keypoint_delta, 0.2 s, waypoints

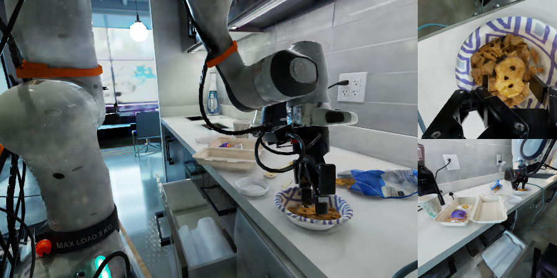R 217 261 425, 2 96 -26, -2 26 96, 58. Camera 290, -1 24 97, 100 4 0

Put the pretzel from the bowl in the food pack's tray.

R498509497502499497498500505
